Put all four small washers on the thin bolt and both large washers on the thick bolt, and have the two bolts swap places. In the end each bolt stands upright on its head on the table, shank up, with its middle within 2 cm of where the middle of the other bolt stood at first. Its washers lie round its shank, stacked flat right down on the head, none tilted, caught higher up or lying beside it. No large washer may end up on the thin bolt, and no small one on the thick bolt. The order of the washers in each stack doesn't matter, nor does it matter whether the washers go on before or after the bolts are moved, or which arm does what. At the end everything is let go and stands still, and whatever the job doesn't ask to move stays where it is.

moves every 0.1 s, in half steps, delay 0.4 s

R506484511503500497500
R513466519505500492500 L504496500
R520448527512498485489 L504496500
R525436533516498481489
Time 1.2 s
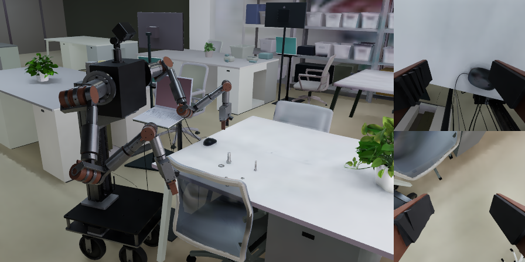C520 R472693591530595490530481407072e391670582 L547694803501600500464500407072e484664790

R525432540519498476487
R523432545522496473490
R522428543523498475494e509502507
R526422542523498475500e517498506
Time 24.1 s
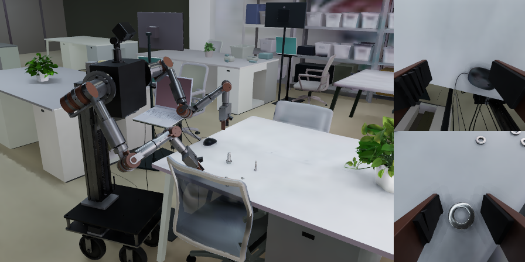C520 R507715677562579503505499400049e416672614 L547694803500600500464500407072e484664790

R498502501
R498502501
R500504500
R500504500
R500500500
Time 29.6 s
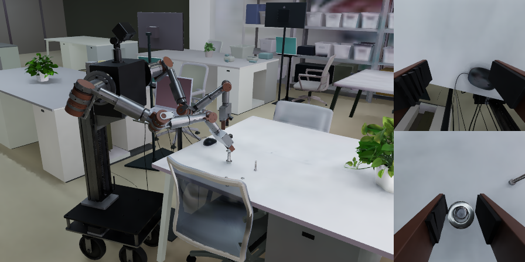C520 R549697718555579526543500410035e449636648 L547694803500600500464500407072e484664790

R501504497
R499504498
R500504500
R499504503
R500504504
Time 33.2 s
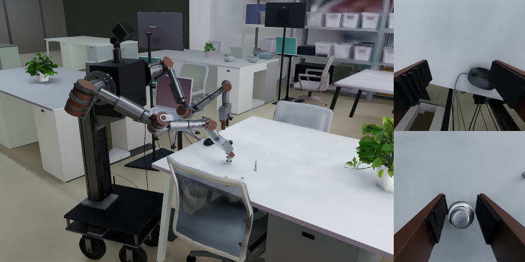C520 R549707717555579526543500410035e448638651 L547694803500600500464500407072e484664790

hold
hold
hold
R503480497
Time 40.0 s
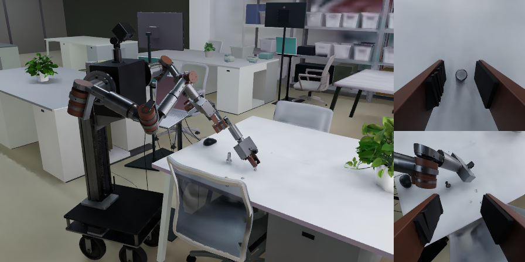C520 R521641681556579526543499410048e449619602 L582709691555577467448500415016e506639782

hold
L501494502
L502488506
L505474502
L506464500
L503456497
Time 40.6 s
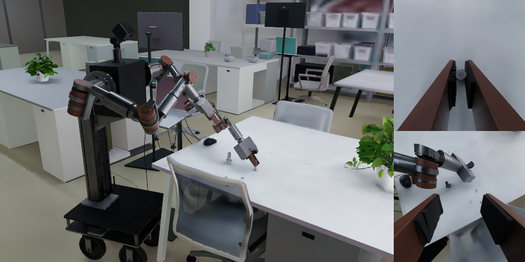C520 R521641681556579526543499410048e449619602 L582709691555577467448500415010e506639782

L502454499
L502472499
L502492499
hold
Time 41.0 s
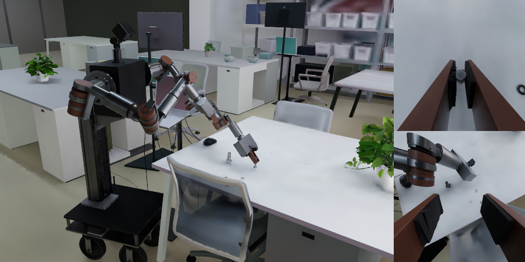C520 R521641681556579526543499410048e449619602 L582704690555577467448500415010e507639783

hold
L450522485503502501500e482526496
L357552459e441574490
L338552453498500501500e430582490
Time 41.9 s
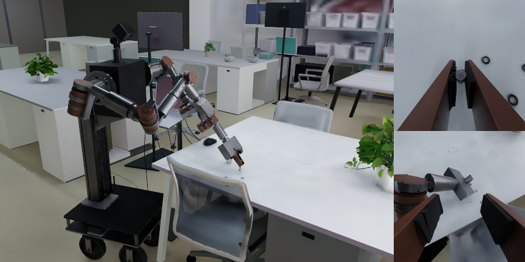C520 R521641681556579526543499410048e449619602 L559706684554577467447500415010e499649783

L498502501
L498502501
L497504499
L497504497
L496504500
L496504500
L497504499
L499504498
L498506501
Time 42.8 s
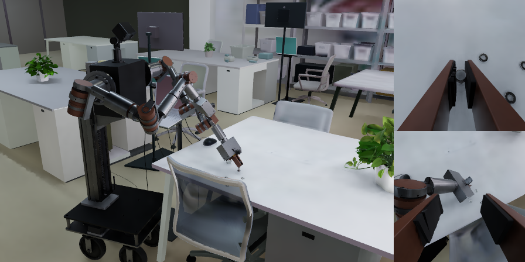C520 R521641681556579526543499410048e449619602 L559707684555577467448500415010e498650783

L498504501
L500504500
L500504500
hold
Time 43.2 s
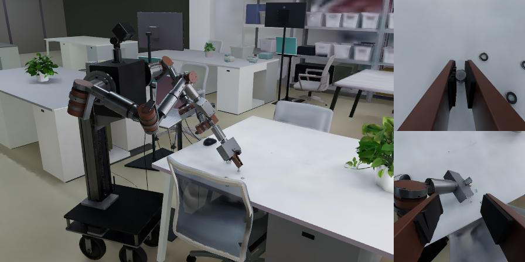C520 R521641681556579526543499410048e449619602 L558708684555577467448500415010e498650783

L498504501
L498504501
L500504500
L499504498
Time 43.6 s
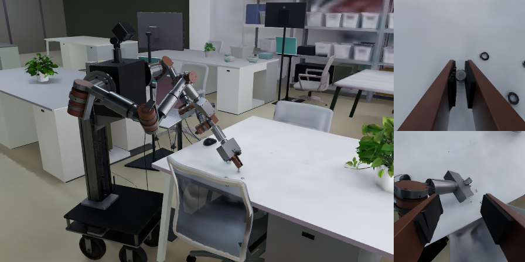C520 R521641681556579526543499410048e449619602 L558709684555577467448500415010e498650783

L499504498
L498504501
L498504501
L500504500
hold
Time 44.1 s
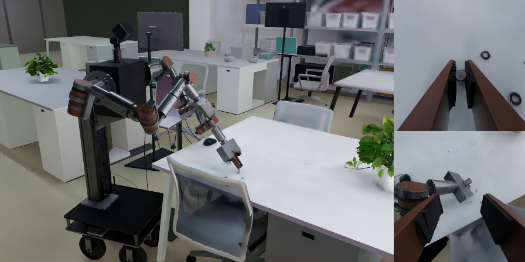C520 R521641681556579526543499410048e449619602 L558709683555577467448500415010e498650783

L500500500
hold
hold
hold
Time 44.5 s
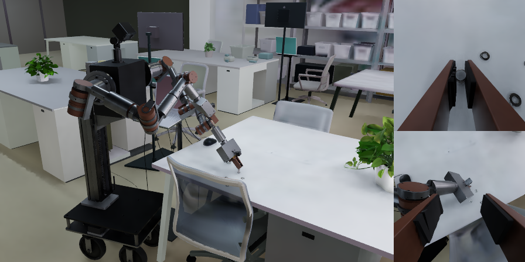C520 R521641681556579526543499410048e449619602 L559709683555576466448500415010e497650783

L500500500500500500525
L500500500500500500525
L500500500500500500509
hold
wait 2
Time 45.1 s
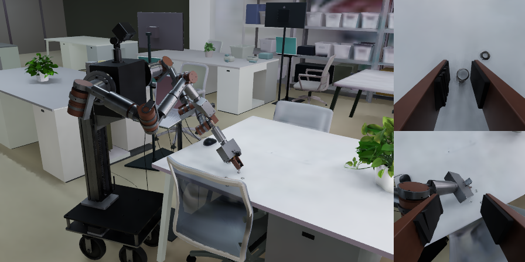C520 R521641681556579526543499410048e449619602 L559710683555577466448500415030e497650783

L503480501
L505460502
L504458505500500500508
L501466508500500500508
L493462522
L487454535
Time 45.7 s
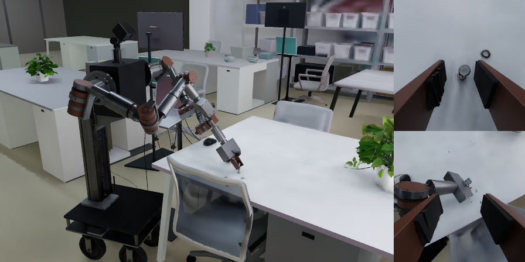C520 R521641681556579526543499410048e449619602 L558708684555577467448500415034e498650783

L493474522
L498496505
hold
hold
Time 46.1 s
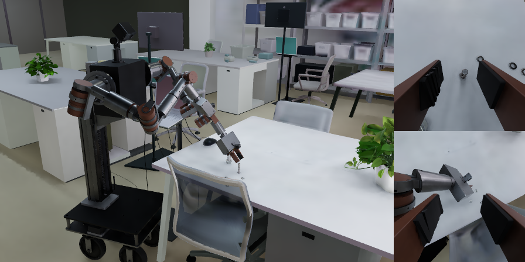C520 R521641681556579526543499410048e449619602 L557698687555577467448500415042e500650786

hold
Le501500502
L501502504503502501500e501502502
L502504510505506502500e501502504
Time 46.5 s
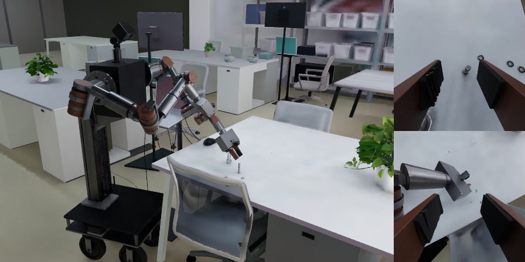C520 R521641681556579526543499410048e449619602 L556697688555577466448500415042e501652788

L502506516506508504500e503504508
L502506518508510505500e503502508
L502508523512512508500e502502506
L500508523512514508500e502502506
L501508525510516509500e503504509
L500508528510520511500e504504511
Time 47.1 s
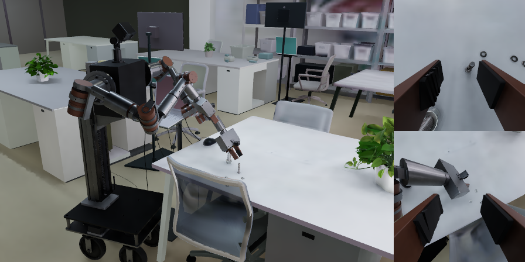C520 R521641681556579526543499410048e449619602 L557698691551579467443503418042e502652789

L496506529511524513500e503504509
L493504528509526512500e502504512
L493502526507528512500e503506514
L491500527505530513500e502504512
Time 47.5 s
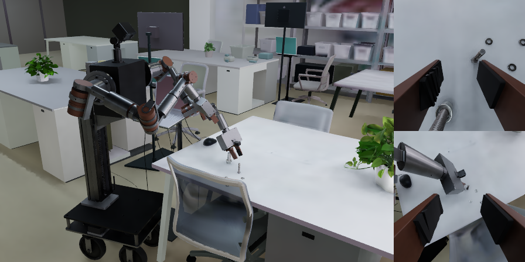C520 R521641681556579526543499410048e449619602 L556700697540586469431506427042e502653791

L487496524500532513500e503506514
L487492524500534511500e503506514
L487490522497536510500e503506514
L486486520493536509500e501506515
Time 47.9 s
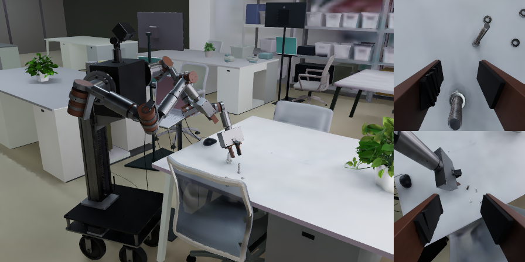C520 R521641681556579526543499410048e449619602 L554701703524591467416502445042e503654794

L486482520491536505500e501508515
L488480519489536504500e500506513
L487478518486536503500e500506513
L488476515485534501500e500504511
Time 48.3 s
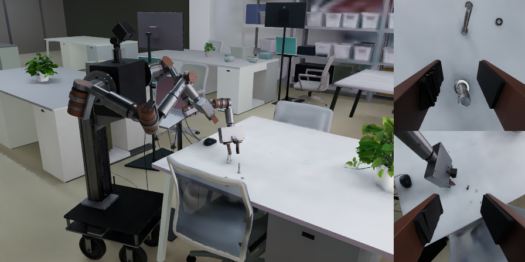C520 R521641681556579526543499410048e449619602 L551699707509592462406496468042e503655796

L490476514485532501500e502504510
L490476514483530500500e502504510
L492474514482526498500e500506511
L493476511484524497500e499504509
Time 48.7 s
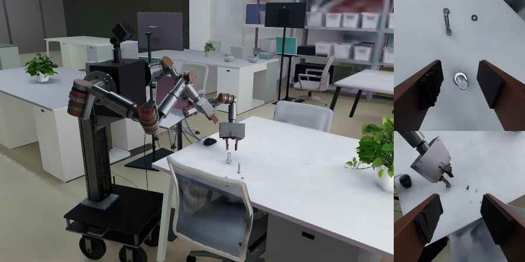C520 R521641681556579526543499410048e449619602 L548695711494588453400492496042e503656799

L495478510486522497500e500502506
L497480510488518496500e500504504
L496484508490512495500e498504505
L498488505492508496500e500504504
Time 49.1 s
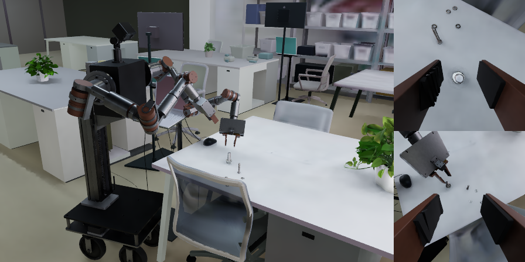C520 R521641681556579526543499410048e449619602 L546689714482581444403494522042e503657801

L499494503496506500500e501500502
Le500498500
hold
hold
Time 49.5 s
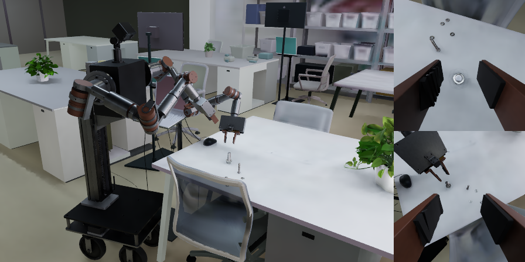C520 R521641681556579526543499410048e449619602 L545685715479577440405499532042e503658802

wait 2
L501522497e494506502
L500564496e488518507
L499574498e485520510
L496538501e491512505
L498508501
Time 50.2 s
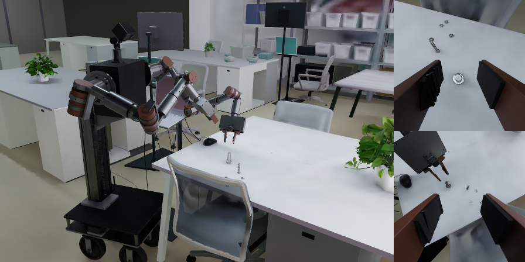C520 R521641681556579526543499410048e449619602 L545686715478577440406499534042e503658802

hold
hold
hold
L499510498
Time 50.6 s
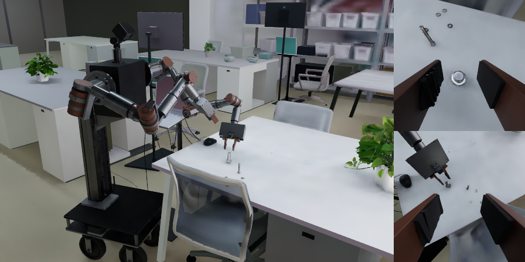C520 R521641681556579526543499410048e449619602 L545696715478577440406499533042e501661803

L497524497
L497528497
L499526498
L499524498
L498526501
L498528501
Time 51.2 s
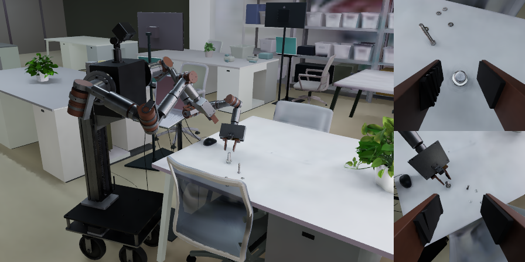C520 R521641681556579526543499410048e449619602 L546698715478576439406499533042e501661804

L500528500
L500526500e502504512
L498524501e502504512
L499514503
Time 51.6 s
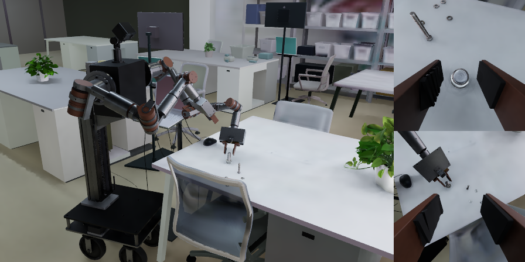C520 R521641681556579526543499410048e449619602 L545705715478576439406499533042e500662804

L498504501500500500469
L500502500500500500469
L500502500500500500488
L500500500500500500493
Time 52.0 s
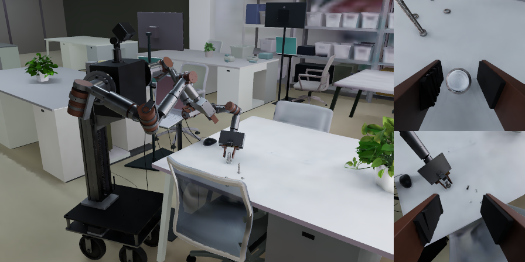C520 R521641681556579526543499410048e449619602 L544709714478576439406499534042e500663805

L500500500500500500493
L500500500500500500493
L503490501
L505480502
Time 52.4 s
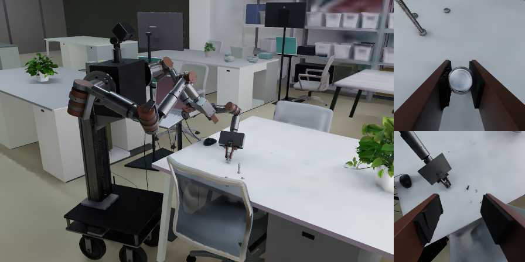C520 R521641681556579526543499410048e449619602 L545709714478576439406500534020e500663805

L504474500
L502468499
L500460500
L502454499
L502472499
L502492499
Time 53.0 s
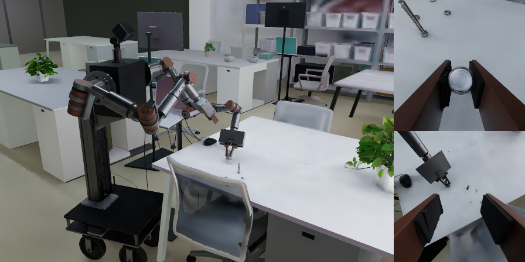C520 R521641681556579526543499410048e449619602 L545706714477577440406499534020e501662805

hold
hold
hold
hold
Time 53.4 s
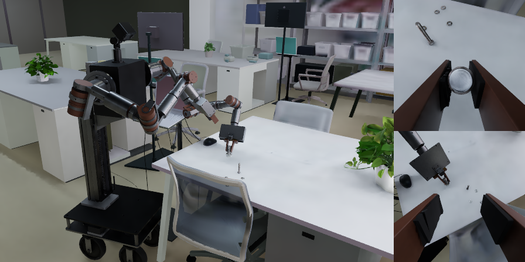C520 R521641681556579526543499410048e449619602 L545699714478577440406499534020e502660804

L505488492
L510476486
L517464483
L523460481
L515474488
L505492496
hold
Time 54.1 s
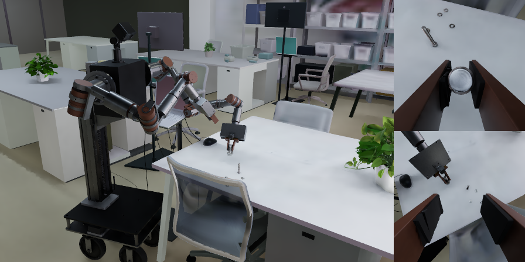C520 R521641681556579526543499410048e449619602 L548695713478577440406499534020e504658803

hold
L503502497500498500490e500500500
L508508486503490501490e503496497
L516516475506482504490e506490493
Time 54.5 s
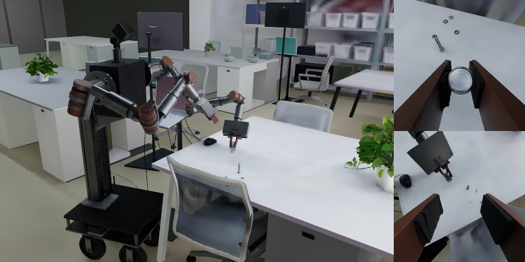C520 R521641681556579526543499410048e449619602 L550691711478577440406500534020e506654801

L524524466508476504490e509484490
L532528460510468503490e510482488
L538532458509464501490e512478485
L544534458508462499490e512476485
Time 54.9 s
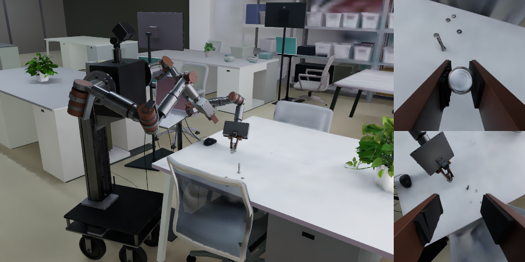C520 R521641681556579526543499410048e449619602 L552694708481578440404497526020e507653801

L549534460506460498490e513472482
L553530463503460497490e511472483
L555526471500462496490e511472483
L555518475498466494490e509474484
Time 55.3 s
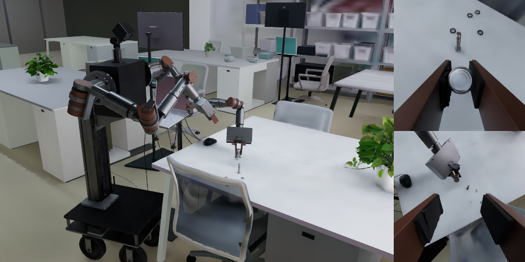C520 R521641681556579526543499410048e449619602 L559699700495581441400495502020e509649798

L553512481495470493490e507476485
L545506483493474494490e507480489
L538504488495480493490e505484490
L530500493496486495490e504488492
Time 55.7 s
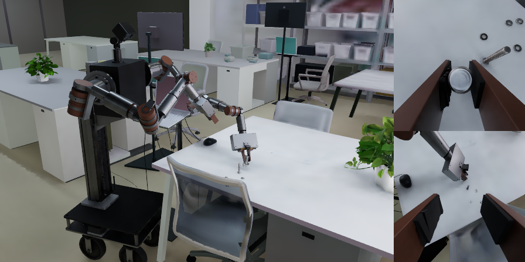C520 R521641681556579526543499410048e449619602 L572706693516581444405497468020e511643794

L516498496497492497490e503494497
L506500498e502498499
L502500499
hold
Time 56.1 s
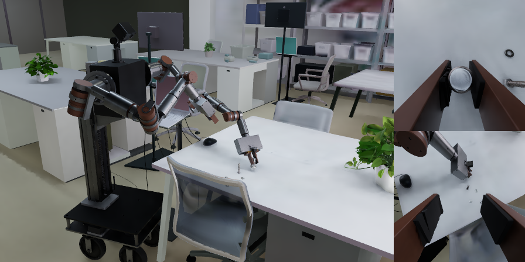C520 R521641681556579526543499410048e449619602 L580707690529578444412499453020e512640792

hold
hold
hold
L500502500
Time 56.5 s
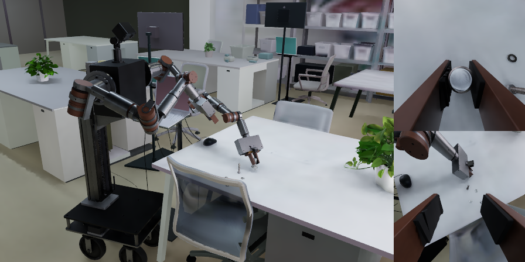C520 R521641681556579526543499410048e449619602 L581707689530577444412500453020e512639792

L500504500
L500504500
L500504500
L500504500
L498506501
L498506501
L498504501
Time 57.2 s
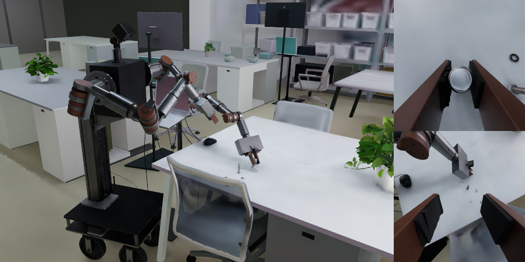C520 R521641681556579526543499410048e449619602 L581708690530577444412500452020e512639792

L499506503
L499506503
L500506500
hold
